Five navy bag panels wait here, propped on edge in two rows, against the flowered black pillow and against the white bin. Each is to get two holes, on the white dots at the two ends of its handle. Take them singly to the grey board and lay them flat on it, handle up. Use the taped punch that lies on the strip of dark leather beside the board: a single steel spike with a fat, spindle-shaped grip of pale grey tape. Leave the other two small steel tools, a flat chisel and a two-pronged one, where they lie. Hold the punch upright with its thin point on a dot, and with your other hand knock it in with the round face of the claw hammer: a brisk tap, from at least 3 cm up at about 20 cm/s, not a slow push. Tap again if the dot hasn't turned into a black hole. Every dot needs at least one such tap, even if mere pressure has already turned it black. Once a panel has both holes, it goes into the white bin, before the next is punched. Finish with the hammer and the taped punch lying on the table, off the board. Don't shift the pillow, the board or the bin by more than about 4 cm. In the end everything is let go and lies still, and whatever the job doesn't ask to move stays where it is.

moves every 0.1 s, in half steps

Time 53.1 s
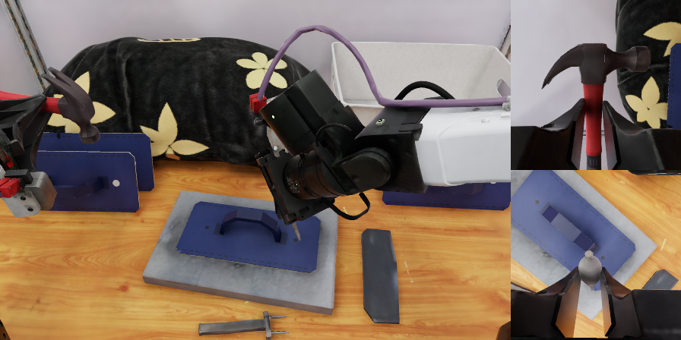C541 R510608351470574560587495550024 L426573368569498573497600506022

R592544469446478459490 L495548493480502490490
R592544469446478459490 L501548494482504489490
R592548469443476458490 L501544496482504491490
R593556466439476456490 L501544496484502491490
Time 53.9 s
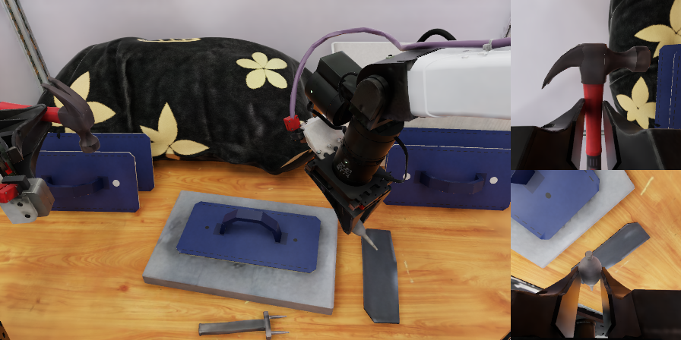C541 R535616349491598520579495561024 L425577368569500572499600501022

R568582461454480472490 L502520498491500496490
R560580462459484475490 L502510498
R554574461463486478490
R545570459468488482490
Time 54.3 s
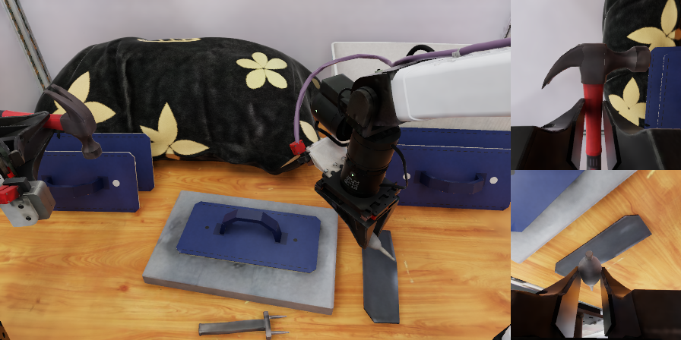C541 R541623348498600508575496565024 L425579368569501572502600497022

R538564462473490485490
R533560467475492488490 L502496500
R527556473480494490490 L502496500
R524552475480494492490
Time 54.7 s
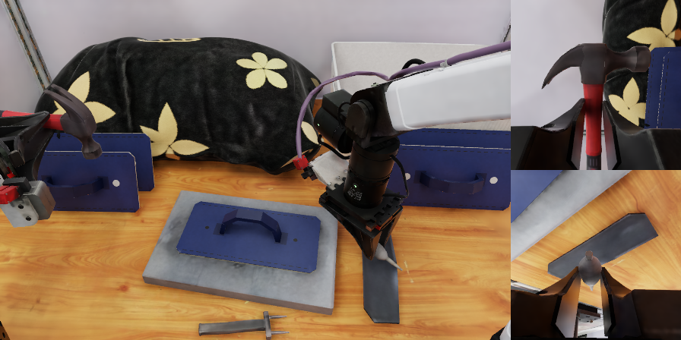C541 R544628346501600503574498567024 L426579368569501572502600497022

R522546474482494491490
R520544474482494491490
R520546474482496491490
R520548474482496493490
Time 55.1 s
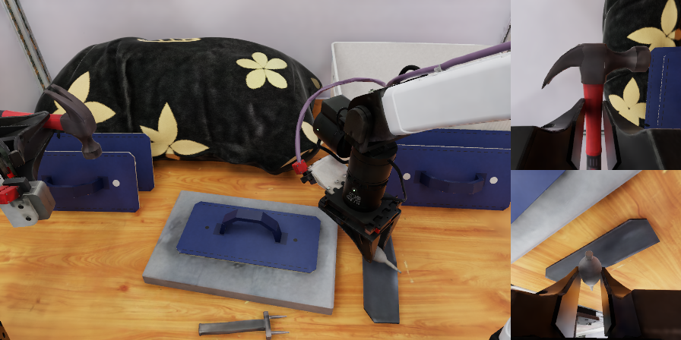C541 R544630346501600502574498568024 L426579368569501572501600497022

R519544472484496493490
R519538470484496493490
R517532472484496493490
R517528472484496493490
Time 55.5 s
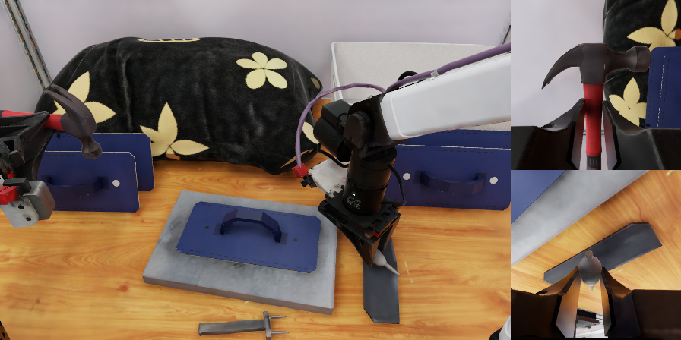C541 R544632346501600502574498568024 L426579368569501572501600497022

R517528472484496491490
R519528472482496491490
R518524474484498493490
R514516479489498494490
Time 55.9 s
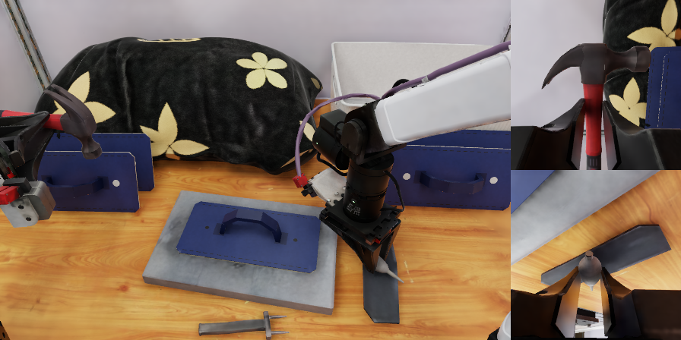C541 R545635345503600498573499569024 L426579368569501572501600497022

R510504486493500497490
R503498493
R503500495
R503500495
R503500495
R503500495
R501500496
R501500496
R501500496
R502498498
hold
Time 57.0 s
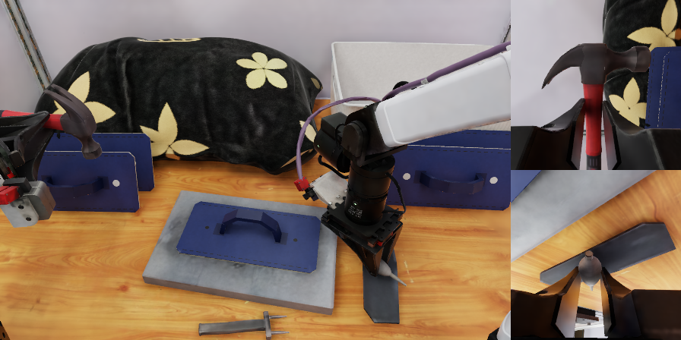C541 R546635343504600496573500569024 L426579368569501572501600497022

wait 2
R497500505
R497500505
R497500505
R497500505
R499500504502500502540
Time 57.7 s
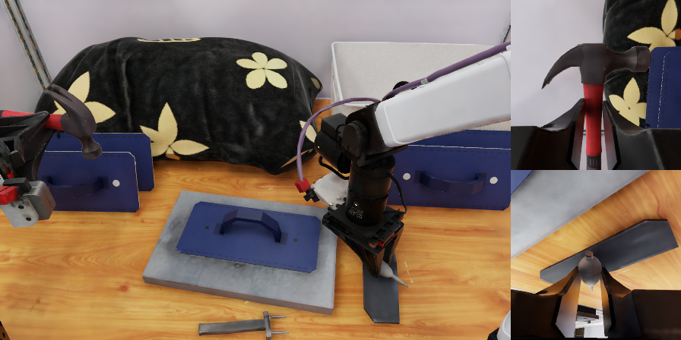C541 R546635343504600495573500569025 L426579368569501572501600497022

R499500504502500502540
R499500504502500502539
R498500502502500500506
hold
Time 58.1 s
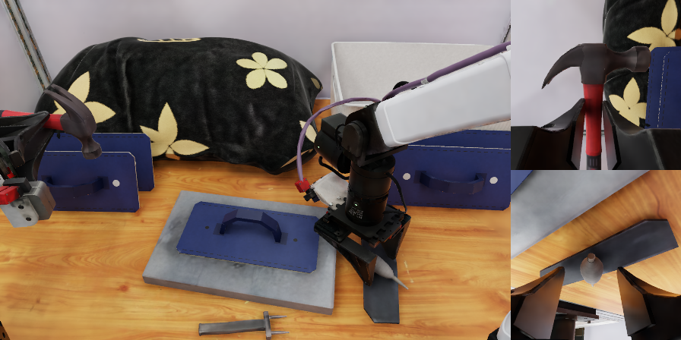C541 R546635343504600495573500569065 L426579368569501572501600497022

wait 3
R498484500
R498468500
R489442504503496506500
R478414512508492511500
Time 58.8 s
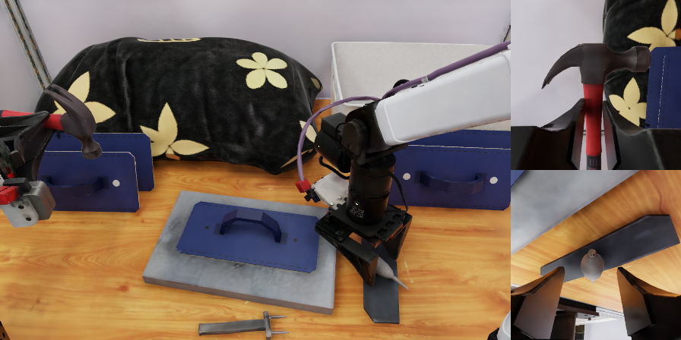C541 R547634342505600493573501569065 L426579368569501572501600498022

R453410523516484521500
R436418526520476531500
R422438521519468537500
R414452520520464541500
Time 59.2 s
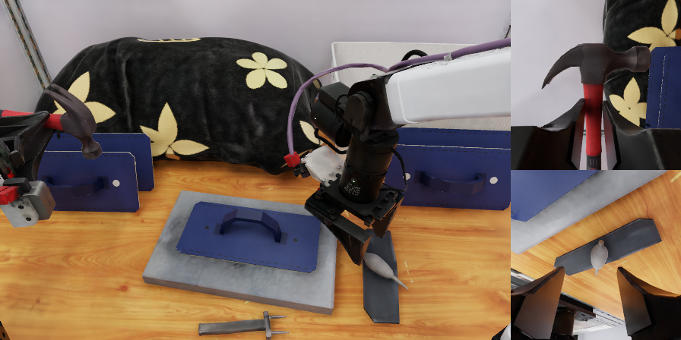C541 R539624345494600501566503575065 L426579368569501572501600498022

R407454527523464545500
R399452539530462549500
R394450544532462551500
R391448547534462553500
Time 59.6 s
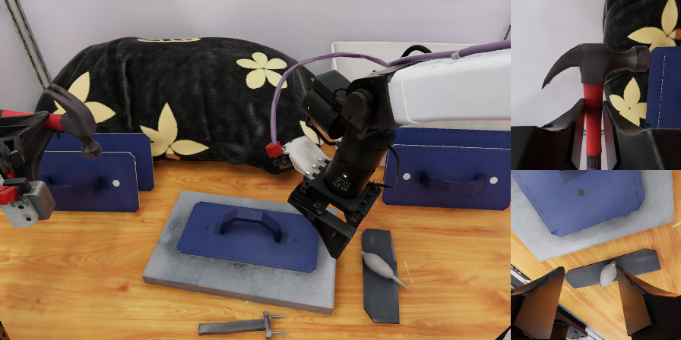C541 R529621347475597506554508584065 L426579368569501572501600498022

R388446545534460553500
R386444546535460555500
R390444543534462553500
R397444539532464551500
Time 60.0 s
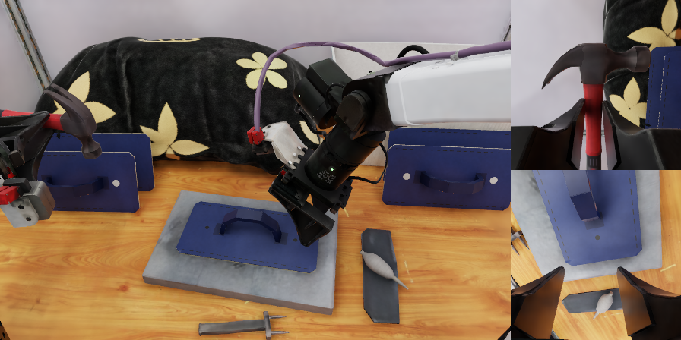C541 R517618352456589510539509592065 L426579368569501572501600498022

R411448535528468544500
R422458529525472538500
R431468523522476532500
R439476520520480529500
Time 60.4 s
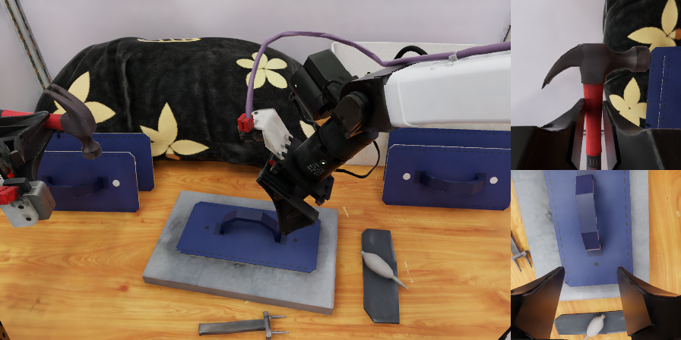C541 R509615355443581513529506595065 L426579368569501572501600498022

R446484514517482525500
R452488513514484522500
R459488512511486516500
R463492509511488514500
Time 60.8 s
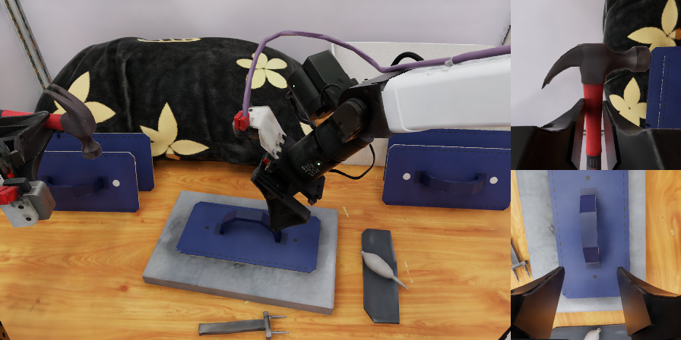C541 R505615356438577513526504597065 L426579368569501572501600498022

R465498509508488513500
R463500509509488515500
R467500506508488513500
R471498505508490511500
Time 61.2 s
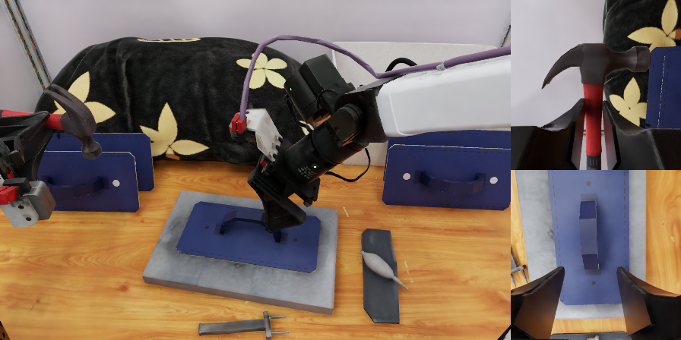C541 R503616357436576513524503597065 L426579368569501572501600498022

R474492505508490511500
R476490504508492511500
R478490504506492509500
R480492504506492509500
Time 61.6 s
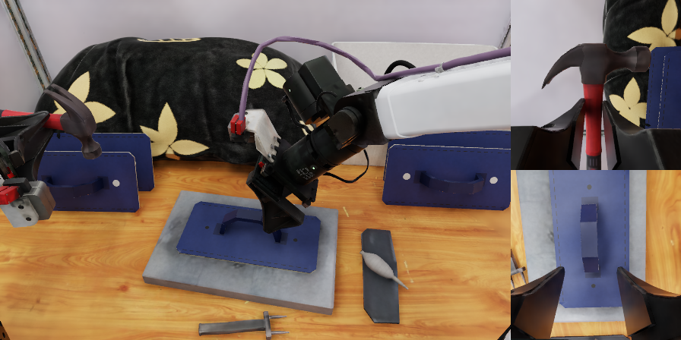C541 R502616357435574513523503597065 L426579368569501572501600498022

R480490504505492507500
R486492503503494506500
R492496501
R496496503
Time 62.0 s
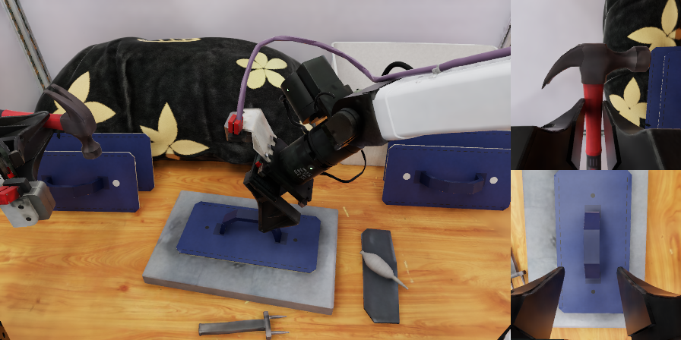C541 R500616357432572512519502598065 L426579368569501572501600498022

R498496502
R499496504
R501496504
R499496504
R499496504
R499496504
R500496502
R500496502
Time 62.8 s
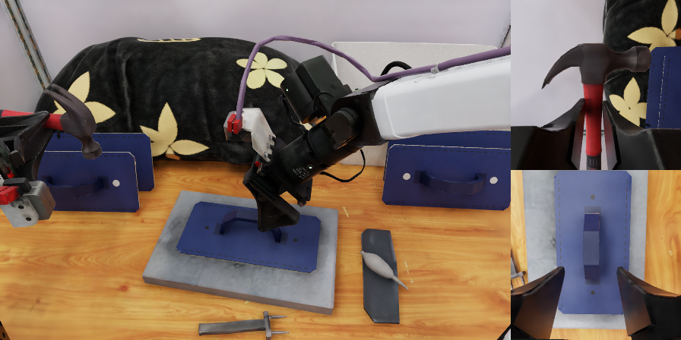C541 R500615357432572512519502598065 L426579368569501572501600498022

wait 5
R498504502
R495506505
R483518509500498500500
R476528511
R476526511
R475522509
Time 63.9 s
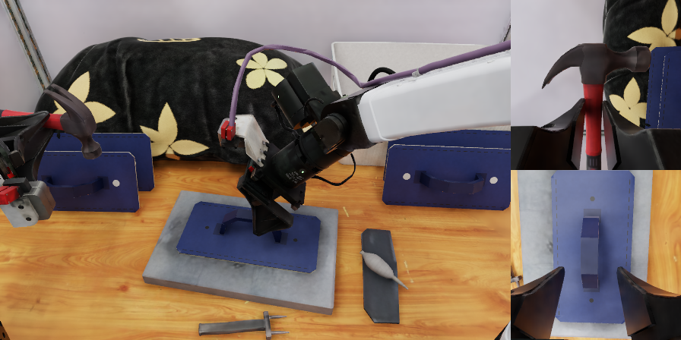C541 R498619358433573510518503598065 L426579368569501572501600498022

R475512509
R474510511505500503500
R475512509
R479512510
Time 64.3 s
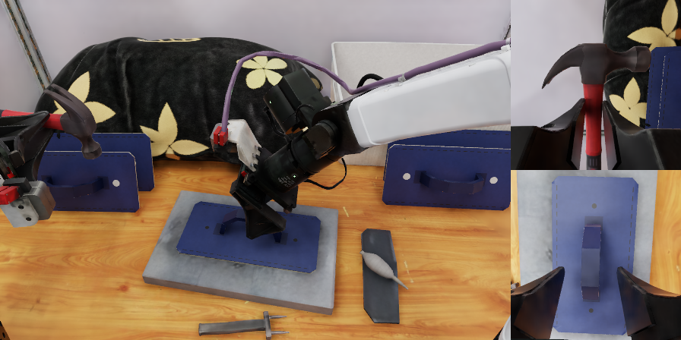C541 R495621358432573509516503599065 L426579368569501572501600498022

R481512508
R481512508
R485510507
R489506506
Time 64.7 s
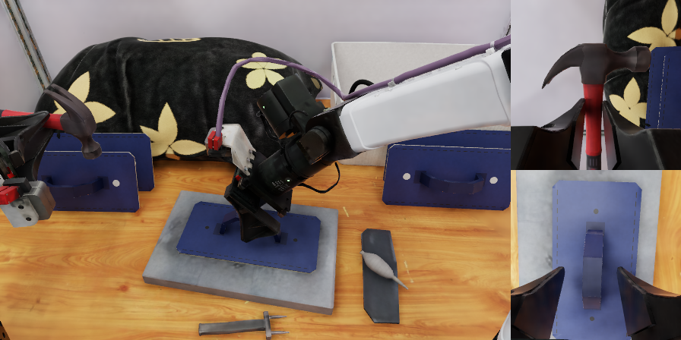C541 R493623358432572509516503599065 L426579368569501572501600498022

R493504507504504499500
R495504507
R497504507
R497504507
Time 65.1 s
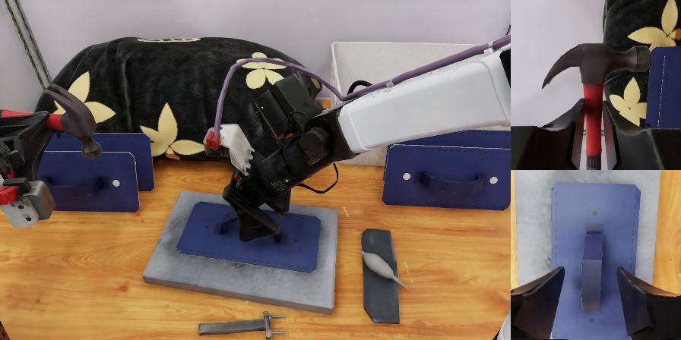C541 R492623358432572510516502599065 L426579368569501572501600498022

R499504506
R499504504
hold
hold
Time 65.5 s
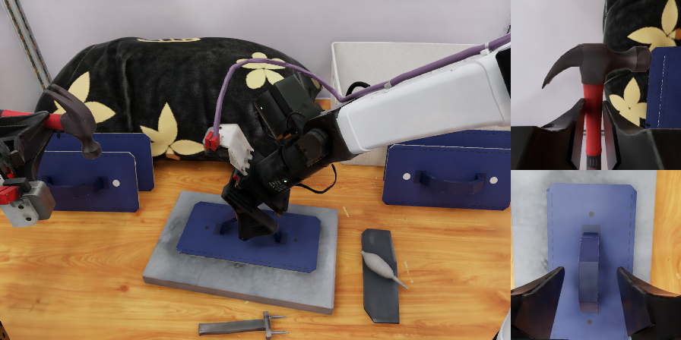C541 R492623359432572511517501598065 L426579368569501572501600498022

hold
hold
R502500498500500500460
R500500498500500500460
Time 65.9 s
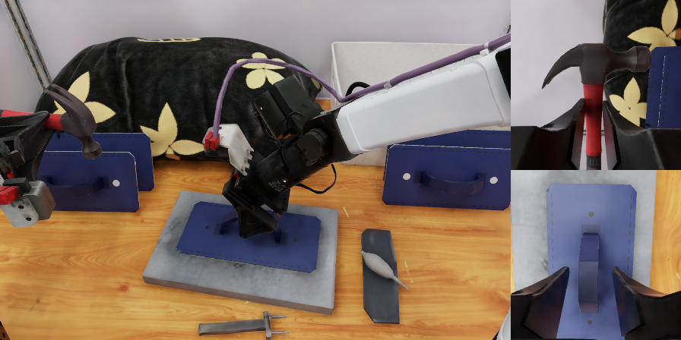C541 R492623359432572512518501598054 L426579368569501572501600498022

R500500498498500500460
R502500498498500500473
R502500498500500500478
R502500498500500500480
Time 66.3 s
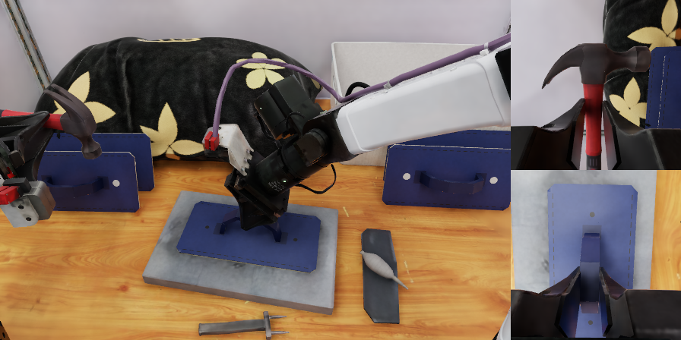C541 R492623359432572512518501598020 L426579368569501572501600498022

R502500498500500500481
R502500498500500500481
R506490499
R510482498
R520456498
R530432496
R538406495
R540388499
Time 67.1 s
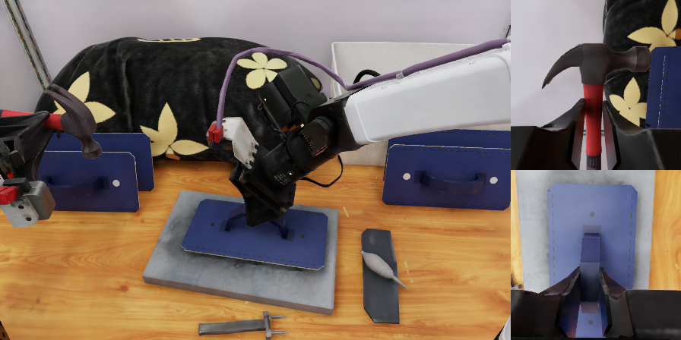C541 R495618358434574511519502598020 L426579368569501572501600498022

R535398500503498506490
R527422493501496504490
R520454486498494502490
R512472488498494500490
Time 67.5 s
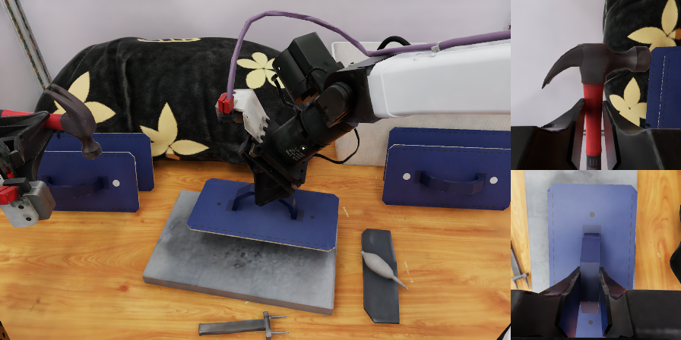C541 R498609359433573513520501598020 L426579368569501572501600498022

R508474490500494502490
R505472495503494504490
R502468500503494506490
R500468500503494507490
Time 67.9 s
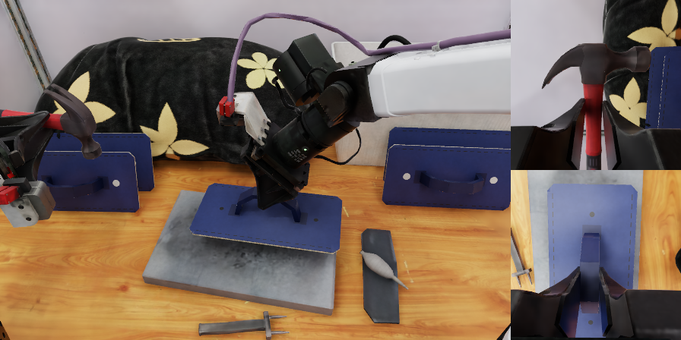C541 R499610358434575511519503598020 L426579368569501572501600498022

R500470502505496507490
R500478500505498505490
R500488498
hold
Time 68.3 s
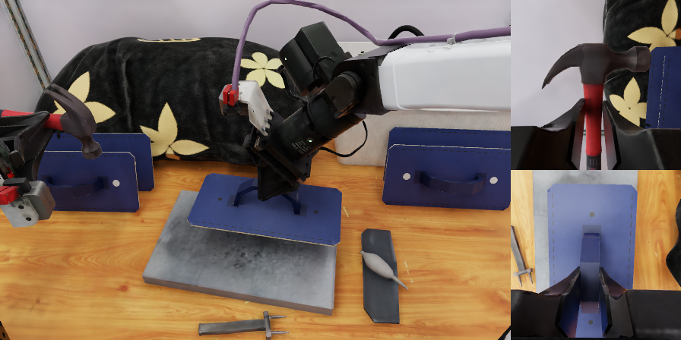C541 R499605358432572512518501598020 L426579368569501572501600498022

R500504498
R500506500
R500506500
R498504500
R500504500
R500504500
R500504500
R500504500
R498504500
R500504500
R500504500
R500504502
R500504500
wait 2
R509500502500504500490
R519498503500506500490
R541488503502514502490
R564480502503522504490
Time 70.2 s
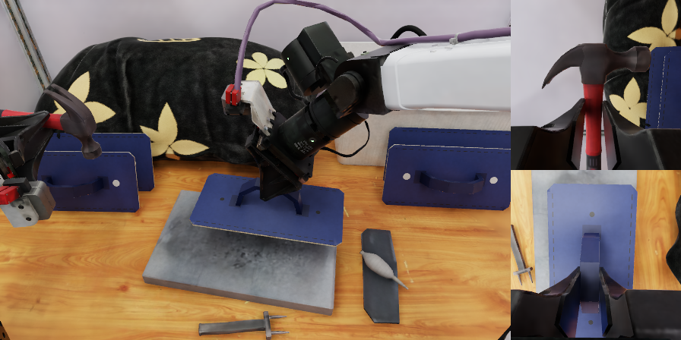C541 R501606359432572513520501598020 L426579368569501572501600498022

R584470503505528503490
R590460504509532504490
R590462504507532505490
R593472497505532503490
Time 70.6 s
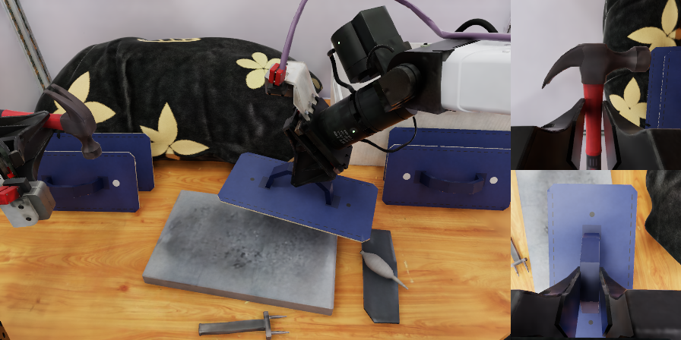C541 R514598360432568527534497594020 L426579368569501572501600498022

R593478497502532502490
R594482493500532500490
R594482491498532500490
R594484491498532500490
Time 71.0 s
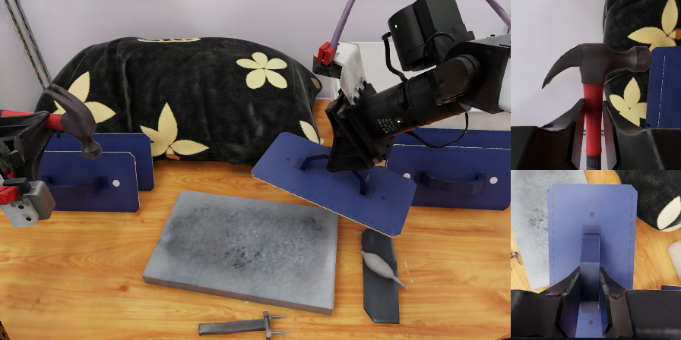C541 R527593362436565540549494587020 L426579368569501572501600498022

R592486491498532502490
R590488489498532502490
R587486488496530503490
R585484486497528505490
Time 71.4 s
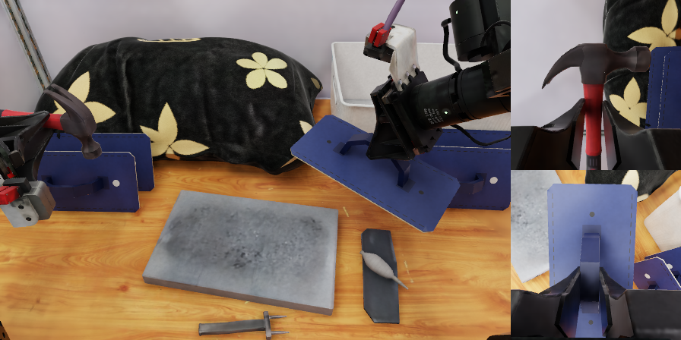C541 R540588363442563552562492578020 L426579368569501572501600498022

R583484487497528505490
R581480487499526506490
R574474494501524506490
R567470502503524507490
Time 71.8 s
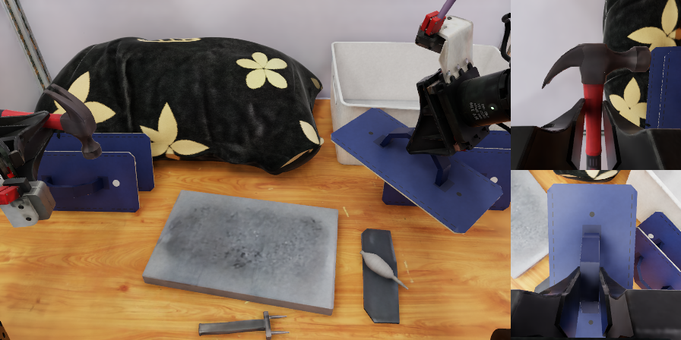C541 R556586363453562562577495564020 L426579368569501572501600498022

R555468524507522505490
R545466545509522506490
R536466564509522506490
R536470585509526506490
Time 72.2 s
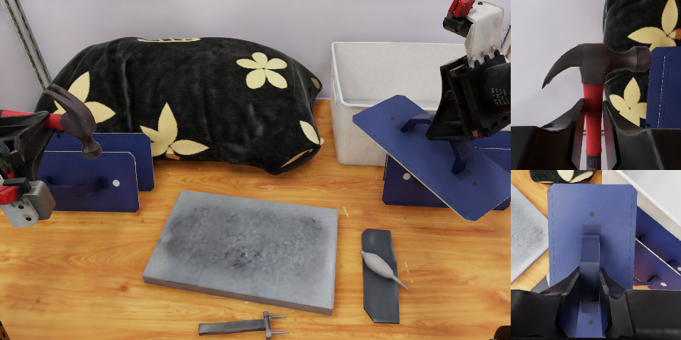C541 R563583368458560568583496555020 L426579368569501572501600498022

R540472596511528504490
R545468599513532504490
R549464601515534503490
R552460602515536503490
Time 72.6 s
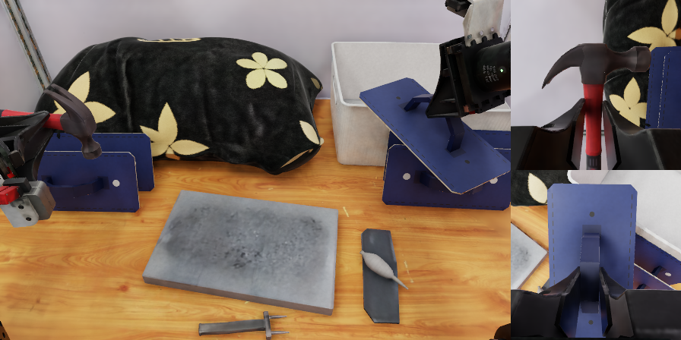C541 R567582379464559572589498546020 L426579368569501572501600498022

R554460604516538501490
R554462604516538501490
R554462604516538501490
R554460604515538503490
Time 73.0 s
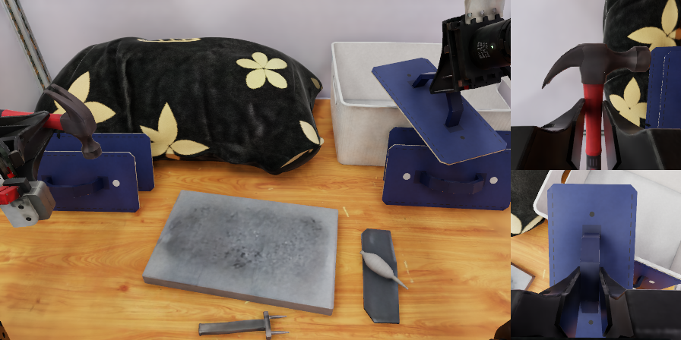C541 R573579394476557579595498530020 L426579368569501572501600498022

R553460600515538503490
R551460600517538503490
R553462598516538501490
R551462596516536501490
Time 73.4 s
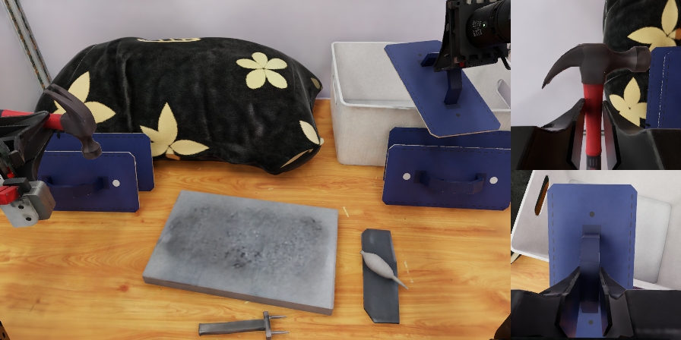C541 R579577407488554583599498515020 L426579368569501572501600498022

R551460598516536501490
R551460596516536501490
R549462597514534501490
R543464598514532501490
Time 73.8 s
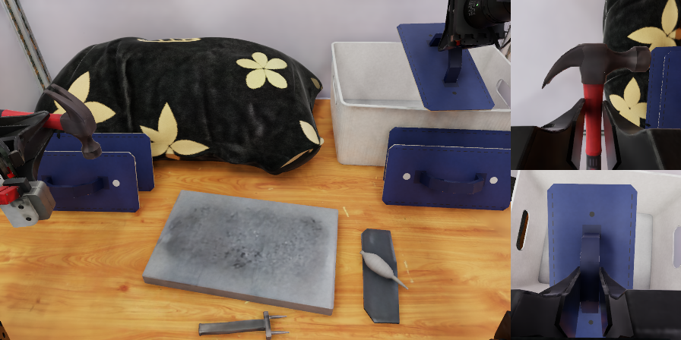C541 R586574421500551586600499501020 L426579368569501572501600498022

R534472597513524502490
R525480593508518501490
R516492587504512499490
R513502581500508500490
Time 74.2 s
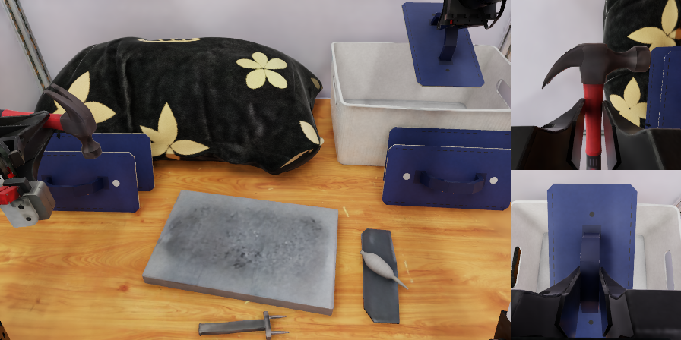C541 R589571437505547588600500494020 L426579368569501572501600498022

R509526559496506499490
R508544541492506499490
R505570517486506501490
R503578507486506501490
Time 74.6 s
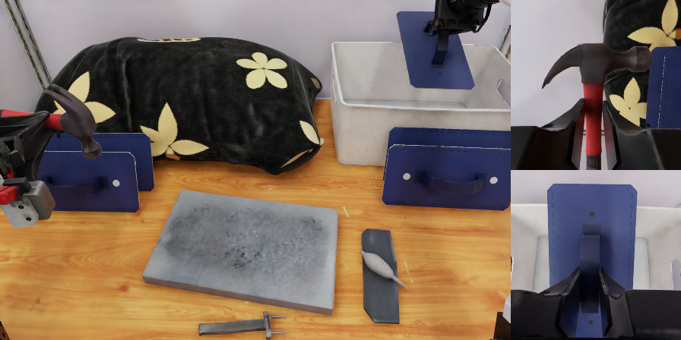C541 R590578443505551586600500494020 L426579368569501572501600498022

R503582504488506500490
R502592502487504498490
R501598506487504498490
R502596512489504498490
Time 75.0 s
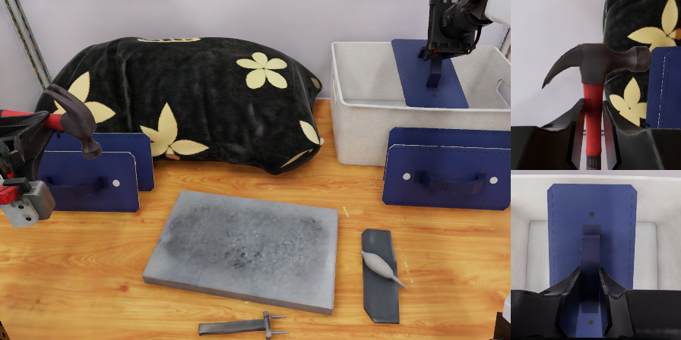C541 R590591441505559581600501493020 L426579368569501572501600498022

R503596514487504498490
R504600511486504499490
R504600509483504497490
R503600507481504497490
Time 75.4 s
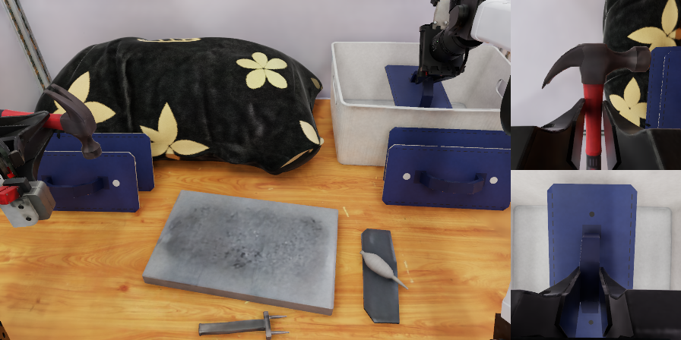C541 R590606442504566575600501493020 L426579368569501572501600498022

R505594505481504497490
R503582504483504497490
R503560504487504496490
R503540506493504495490
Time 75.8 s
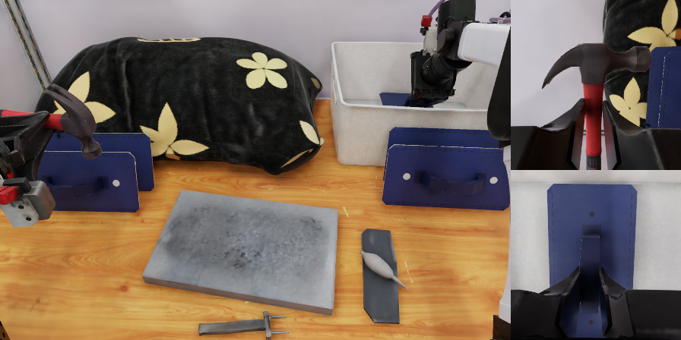C541 R590620441504573568600501493020 L426579368569501572501600498022

R503526506497502496490
R503522506
R503522507499502496490
R503526507
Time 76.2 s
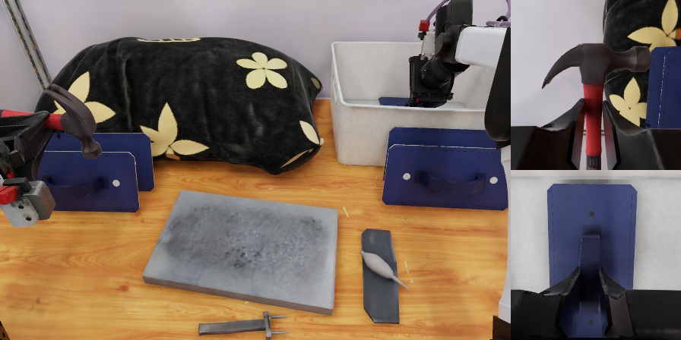C541 R590622441504574567600501493020 L426579368569501572501600498022

R503528507
R503526507
R503524507
R503524507
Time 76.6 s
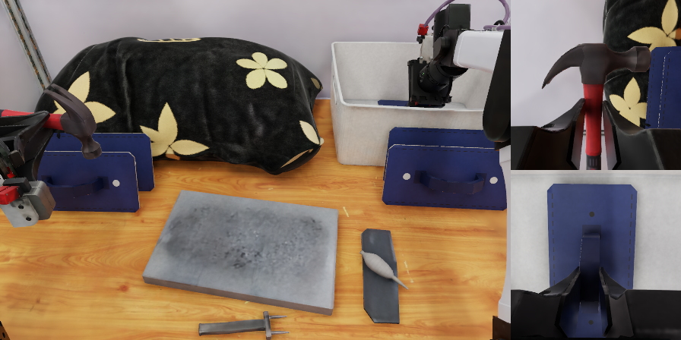C541 R590624441504574567600501493020 L426579368569501572501600498022

R505526503
R505524503
R503522504
R502520502
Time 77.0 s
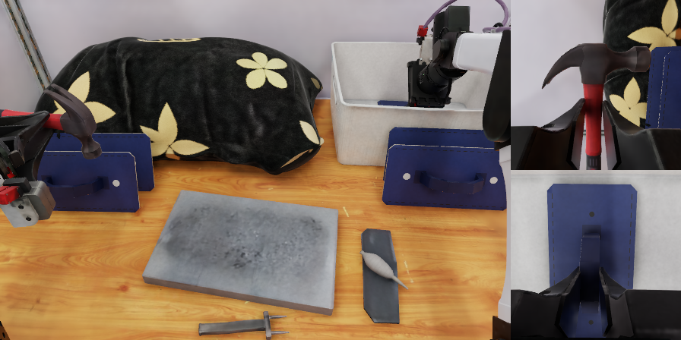C541 R590625442504574567600501493020 L426579368569501572501600498022

R504520501
R504518501
R504518501
R502514500
